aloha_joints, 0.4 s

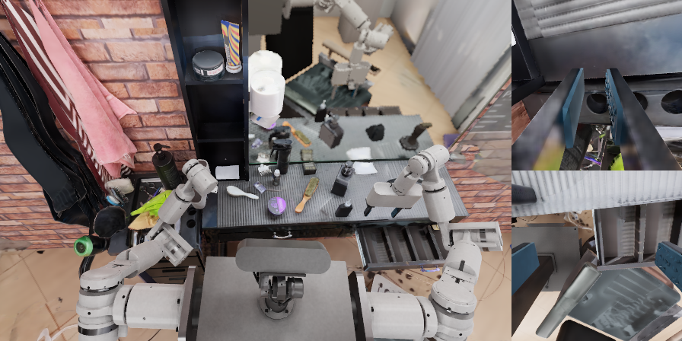R joints -39 52 68 -99 59 131 31, 405 -422 120, -1 0 -100, 0 -100 0, 94. L joints -124 -99 130 -103 -8 125 49, 480 255 76, 24 0 -97, -97 6 -24, 16. Camera -128 48 1168, 56 1 -83, 3 -100 2
[-2.172, -1.733, 2.265, -1.801, -0.134, 2.179, 0.854, 0.17, -0.674, 0.903, 1.193, -1.728, 1.033, 2.283, 0.537, 1.00]

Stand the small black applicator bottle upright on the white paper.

[-2.160, -1.735, 2.226, -1.858, -0.159, 2.256, 0.891, 0.17, -0.674, 0.903, 1.193, -1.728, 1.033, 2.283, 0.537, 1.00]
